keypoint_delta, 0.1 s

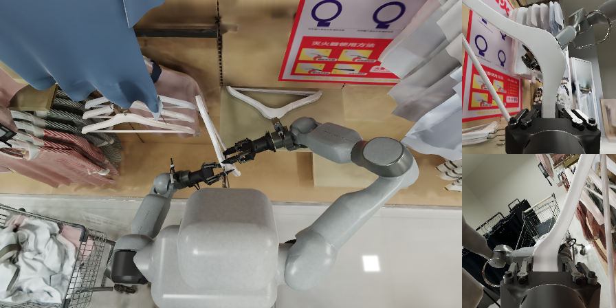R -38 1076 373, -93 26 -25, -8 54 84, 46. L -11 1182 372, 94 -29 19, 21 4 -98, 25. Camera 1312, -1 94 34, 100 1 0

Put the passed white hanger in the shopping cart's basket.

R500500500497520533503479468 L500500500495499524505501476
